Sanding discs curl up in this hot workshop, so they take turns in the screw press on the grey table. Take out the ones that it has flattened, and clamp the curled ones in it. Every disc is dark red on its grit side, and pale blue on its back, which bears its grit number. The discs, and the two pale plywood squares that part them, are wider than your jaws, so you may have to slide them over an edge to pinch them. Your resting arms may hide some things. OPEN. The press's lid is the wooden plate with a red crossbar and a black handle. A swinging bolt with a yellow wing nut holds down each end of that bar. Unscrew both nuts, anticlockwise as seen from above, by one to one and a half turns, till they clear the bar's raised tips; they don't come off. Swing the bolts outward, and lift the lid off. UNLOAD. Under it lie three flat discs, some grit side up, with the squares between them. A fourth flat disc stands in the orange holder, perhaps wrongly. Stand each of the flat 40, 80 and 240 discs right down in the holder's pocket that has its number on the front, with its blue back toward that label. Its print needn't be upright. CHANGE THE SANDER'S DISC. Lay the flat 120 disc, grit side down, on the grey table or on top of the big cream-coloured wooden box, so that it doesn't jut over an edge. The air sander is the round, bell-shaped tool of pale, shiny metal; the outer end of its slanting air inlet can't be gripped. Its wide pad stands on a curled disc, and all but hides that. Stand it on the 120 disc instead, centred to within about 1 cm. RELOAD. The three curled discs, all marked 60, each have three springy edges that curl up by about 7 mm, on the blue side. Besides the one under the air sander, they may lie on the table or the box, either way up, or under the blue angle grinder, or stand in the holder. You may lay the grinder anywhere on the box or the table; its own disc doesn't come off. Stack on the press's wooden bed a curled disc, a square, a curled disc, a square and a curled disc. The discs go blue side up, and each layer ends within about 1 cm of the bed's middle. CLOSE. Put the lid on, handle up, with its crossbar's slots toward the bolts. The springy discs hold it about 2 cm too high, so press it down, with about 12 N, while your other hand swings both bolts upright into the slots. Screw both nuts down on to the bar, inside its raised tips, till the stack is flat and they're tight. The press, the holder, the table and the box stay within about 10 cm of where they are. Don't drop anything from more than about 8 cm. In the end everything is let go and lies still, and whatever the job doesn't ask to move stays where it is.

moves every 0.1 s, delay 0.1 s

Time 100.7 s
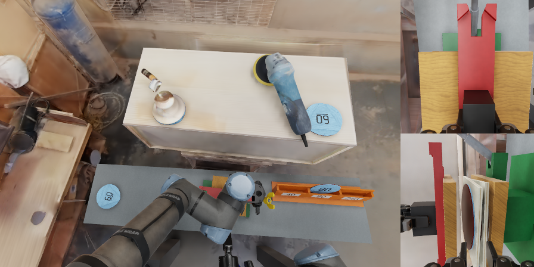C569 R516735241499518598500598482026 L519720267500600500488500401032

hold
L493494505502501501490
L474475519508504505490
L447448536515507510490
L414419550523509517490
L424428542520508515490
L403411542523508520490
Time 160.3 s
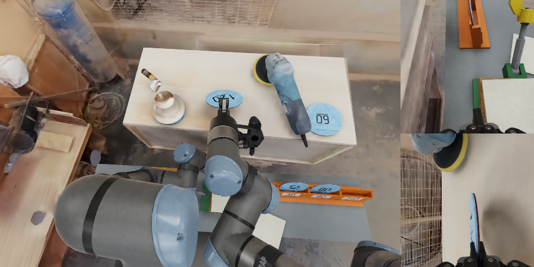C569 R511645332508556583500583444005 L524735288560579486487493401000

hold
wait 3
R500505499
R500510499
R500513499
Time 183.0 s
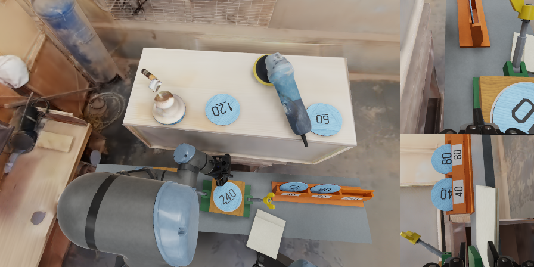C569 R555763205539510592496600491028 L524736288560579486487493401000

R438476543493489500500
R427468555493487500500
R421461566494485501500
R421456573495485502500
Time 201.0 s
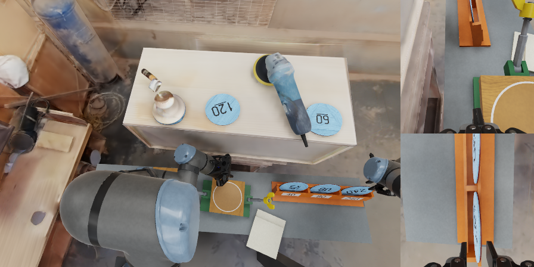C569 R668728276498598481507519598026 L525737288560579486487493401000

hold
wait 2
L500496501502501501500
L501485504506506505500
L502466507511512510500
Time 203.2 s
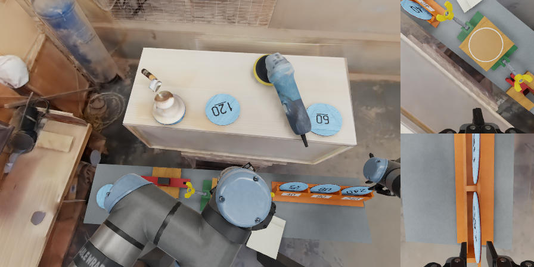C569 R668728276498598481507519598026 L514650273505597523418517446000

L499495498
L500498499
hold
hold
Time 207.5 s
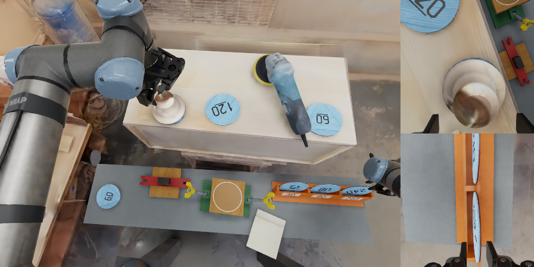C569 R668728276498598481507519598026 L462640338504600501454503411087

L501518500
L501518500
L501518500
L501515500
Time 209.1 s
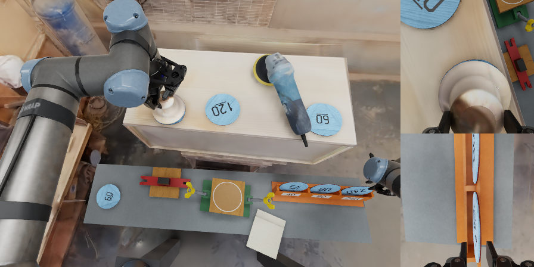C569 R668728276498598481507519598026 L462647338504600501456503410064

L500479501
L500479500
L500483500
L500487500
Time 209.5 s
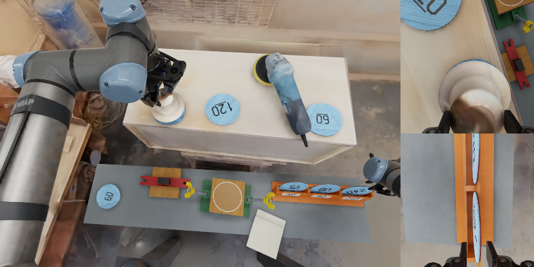C569 R668728276498598481507519598026 L462643338504600501456502410064

L500491500
L500493500
L500495501
L500497501
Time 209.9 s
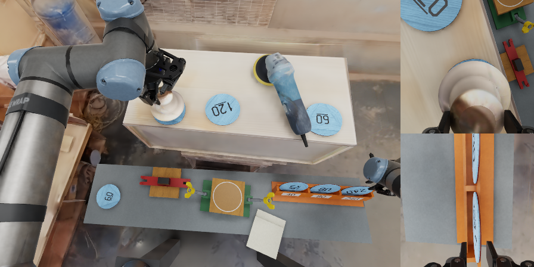C569 R668728276498598481507519598026 L462640338504600501456503410064

hold
hold
hold
hold
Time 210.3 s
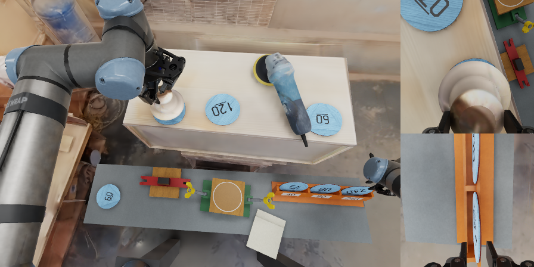C569 R668728276498598481507519598026 L462639338504600502456503410064

L514497502500505500490
L548487507501518500490
L594475508501534501490
L635466504502547501490
L618471501501541501490
L625471493501542501490
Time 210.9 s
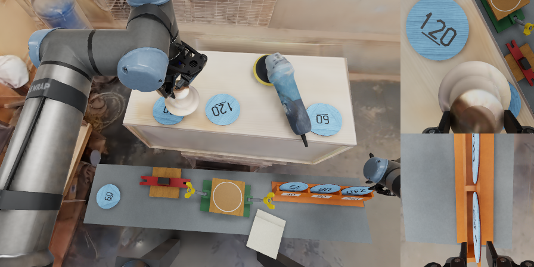C569 R668728276498598481507519598026 L481634340504600502437504422064

L604477489501535501490
L576484490501526500490
L549491492501517500490
L527496495500509500490
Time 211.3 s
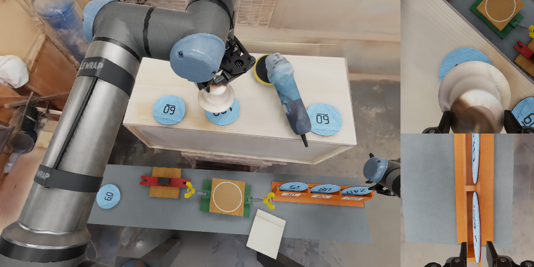C569 R668728276498598481507519598026 L506628338504600502417504444064

L513499497500504500490
L506500499
L503501500
hold
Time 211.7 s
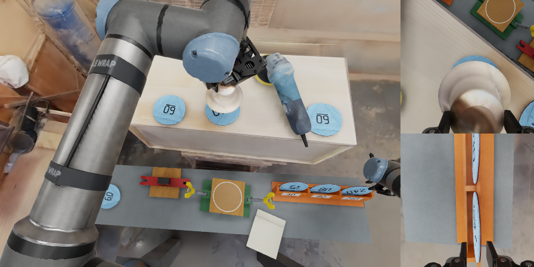C569 R668728276498598481507519598026 L511627337504600502414505449064

hold
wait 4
L499506499
L499512499
L499518499
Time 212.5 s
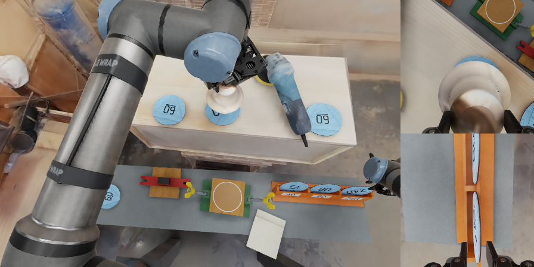C569 R668728276498598481507519598026 L511628337504600502414504449064

L499520499
L499522499
L499523499
L500523499
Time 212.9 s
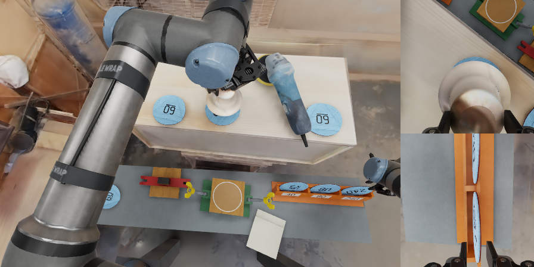C569 R668728276498598481507519598026 L511633337504600502414504449064

L500523499
L500523499
L500523499
L500524498
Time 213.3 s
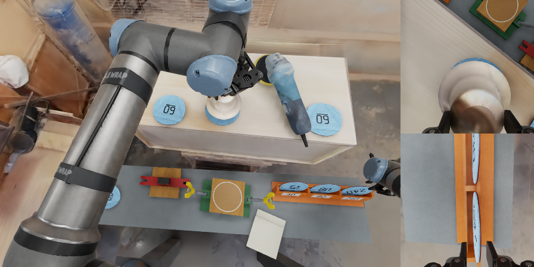C569 R668728276498598481507519598026 L511639337504600502414504449064

L500523498
L500519498
L500516499
L500510499
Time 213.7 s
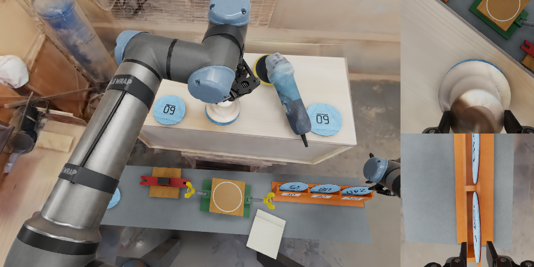C569 R668728276498598481507519598026 L511644337504600502414504449064

L500506499
L500503499
hold
hold
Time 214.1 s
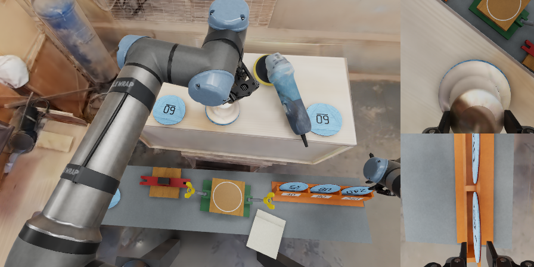C569 R668728276498598481507519598026 L511647337504600502414504449064

hold
L500499500500500500523
L500499500500500500523
L500499500500500500523
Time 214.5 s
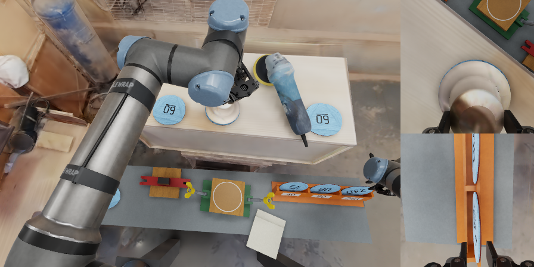C569 R668728276498598481507519598026 L511647337504600502414504449064

L500499500500500500523
L500493500500500500523
L500488500500500500508
L500483500
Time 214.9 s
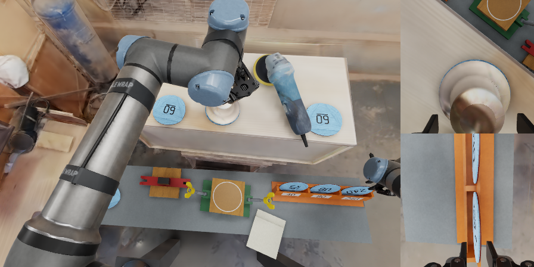C569 R668728276498598481507519598026 L511646337504600502414505449087

L500479500
L500478500
L500477500
L500477500
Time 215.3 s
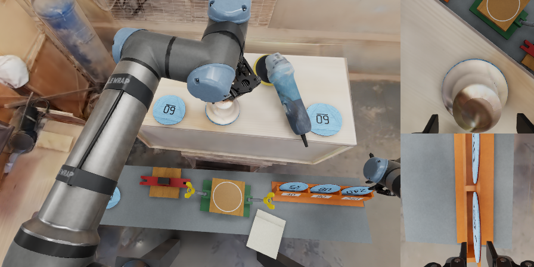C569 R668728276498598481507519598026 L511641337504600502414505449087

L500480500
L500485500
L500491500
L500496500
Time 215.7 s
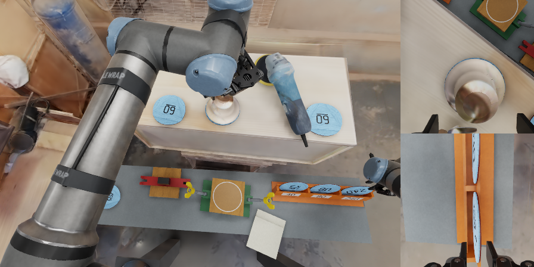C569 R668728276498598481507519598026 L511636337504600502414505449087

hold
hold
hold
hold
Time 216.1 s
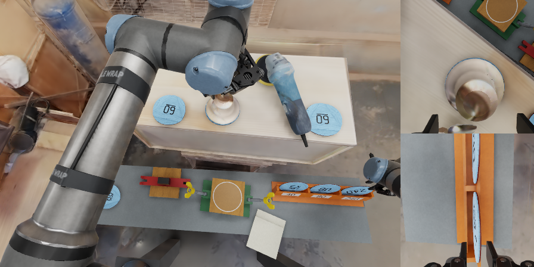C569 R668728276498598481507519598026 L511635337504600502414505449087

hold
L498502508499502499500
L490501529499507497500
L479501555499514495500
L466502577499519492500
L459503585499521491500
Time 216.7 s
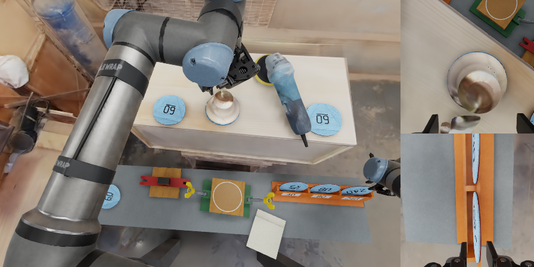C569 R668728276498598481507519598026 L509635342506600501412506454087

L461504575500519492500
L470504553500513494500
L481503533501508496500
L489501517500504498500
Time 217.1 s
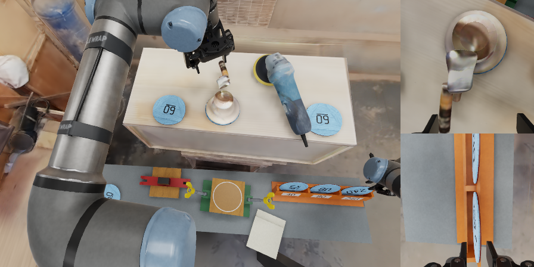C569 R668728276498598481507519598026 L501636360513599499406512468087

L494500509
L497500504
L498500502
hold
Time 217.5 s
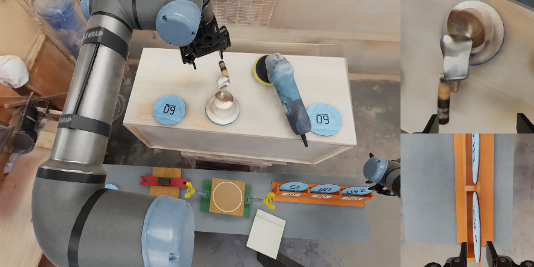C569 R668728276498598481507519598026 L499636363514599499405513470087

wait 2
L496503500501502500500
L487510500502506501500
L473521499503513502500
L457531496505520504500
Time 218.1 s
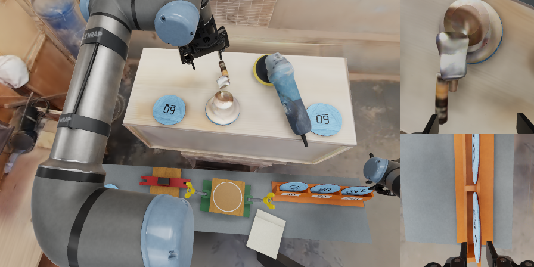C569 R668728276498598481507519598026 L497638364514599499405513473087

L443542493505527505500
L433550488506532506500
L429554483505534507500
L431554479505533507500
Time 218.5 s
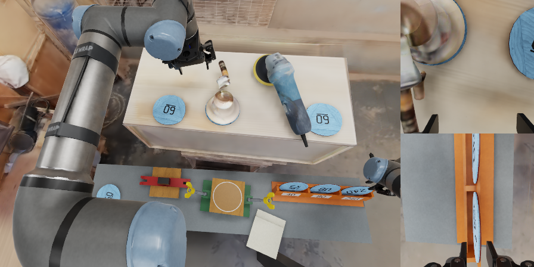C569 R668728276498598481507519598026 L486647362510599500401510492087

L439548477504530506500
L453537480503523505500
L469524485502515504500
L482514490501509502500
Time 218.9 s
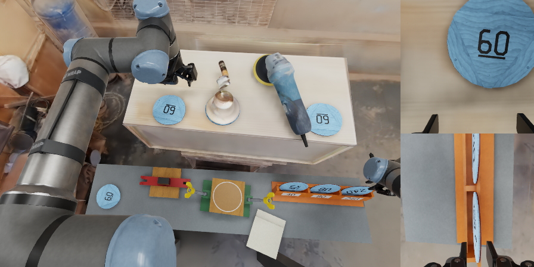C569 R668728276498598481507519598026 L471659358506600502402505517087

L491507495500505501500
L496503497
L498500498
hold
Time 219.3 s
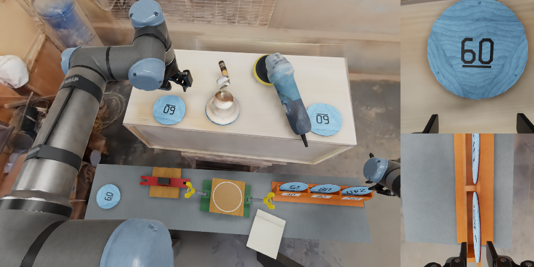C569 R668728276498598481507519598026 L467661356504600502403504523087

hold
hold
hold
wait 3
L502504500500499500475
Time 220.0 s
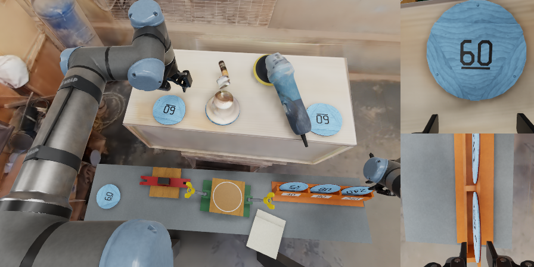C569 R668728276498598481507519598026 L467661356504600501403504524087

L502508499500499500475
L503509499500500500475
L503509500
L502510500500500500484
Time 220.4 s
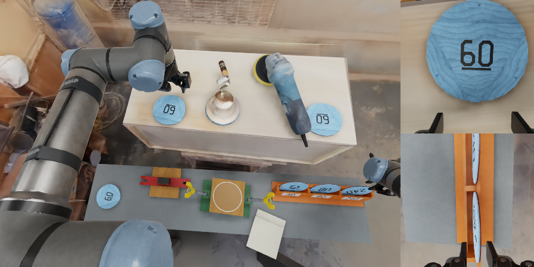C569 R668728276498598481507519598026 L467662355504600501403504523070

L502512500
L501514500
L501515500
L501512500
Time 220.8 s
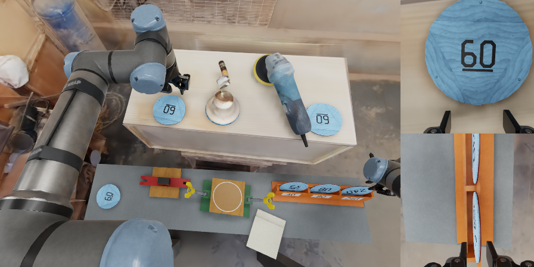C569 R668728276498598481507519598026 L468664355504600502403504523062

L501510500
L500507495
L499505489
L499503489
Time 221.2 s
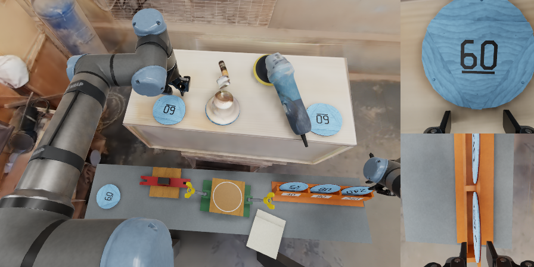C569 R668728276498598481507519598026 L468667355504600501403504523062

L498501485
L497501483
L497501483
L497501481
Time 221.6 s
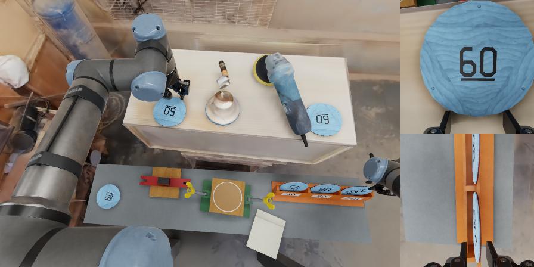C569 R668728276498598481507519598026 L467667351504600501403504523062

L497501481
L497501481
L497500483
L498500486
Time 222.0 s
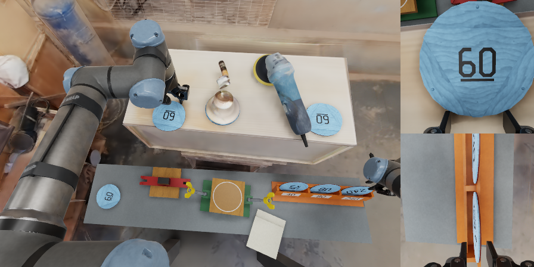C569 R668728276498598481507519598026 L467667347504600501403504523062

L498500488
L499500492
L499500495
L500495498
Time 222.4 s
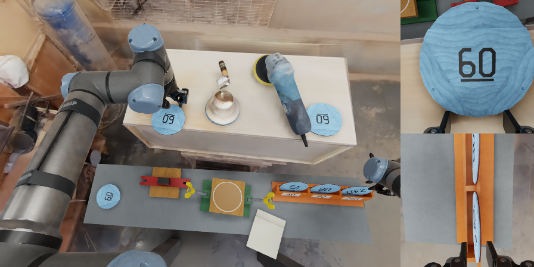C569 R668728276498598481507519598026 L466667344504600501403504523062

L500489501
L501483503
L501479505
L501481505
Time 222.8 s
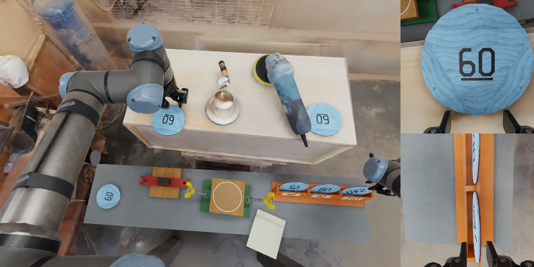C569 R668728276498598481507519598026 L466665343504600501403504523062

L501482504501500500466
L501484503501500500466
L501488503500500500466
L501491502
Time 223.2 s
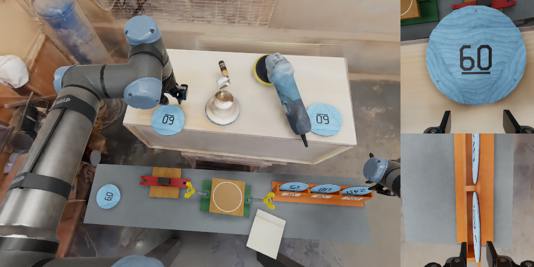C569 R668728276498598481507519598026 L466661344504600502403504523057

L501494502500500500476
L501497501500501500491
L501499501
hold
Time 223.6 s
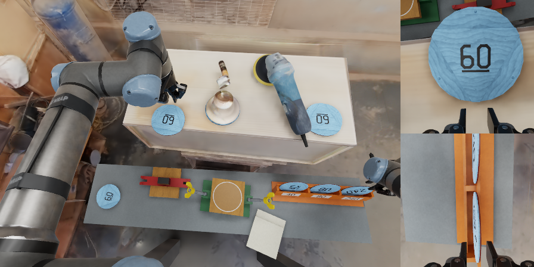C569 R668728276498598481507519598026 L466659344504600501403504523028

hold
hold
hold
hold
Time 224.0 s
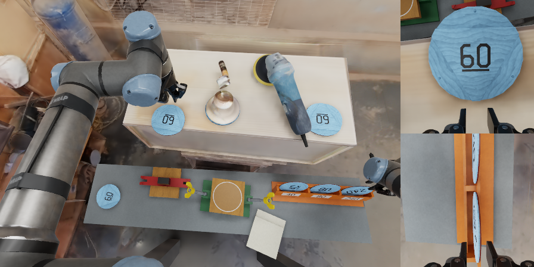C569 R668728276498598481507519598026 L466659345504600502403504524028

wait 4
L497500500501497499500
L488501497503491496500
L475502494506483490500
L459502488509473484500
L447502482513464478500
L438501475516458473500
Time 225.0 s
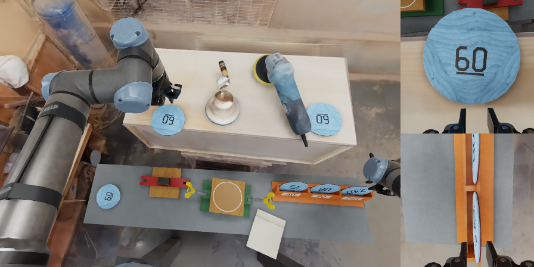C569 R668728276498598481507519598026 L461660344511599506401510512028

L435499468519453469500
L436497461521452468500
L441495457522453468500
L450494454522457469500
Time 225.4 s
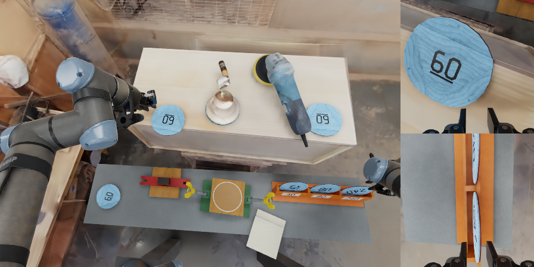C569 R668728276498598481507519598026 L446660337528592528408534479028

L460494455520462472500
L470494460518469477500
L480495469514477483500
L488497479509486489500
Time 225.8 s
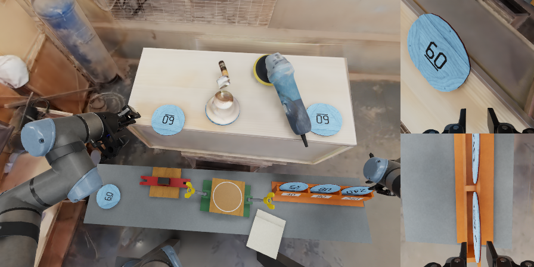C569 R668728276498598481507519598026 L436659327534578553430559460028

L493498488505492494500
L496499494503496497500
L498499497501498498500
L499499498
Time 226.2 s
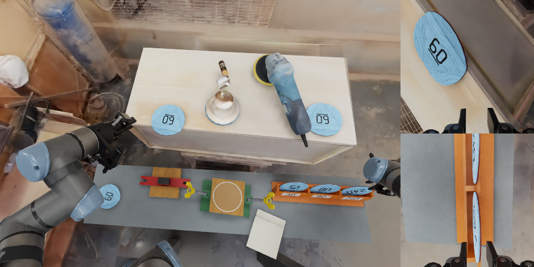C569 R668728276498598481507519598026 L434658323534572560438566457028

hold
hold
L502503499501499498500
L508510499503499493500
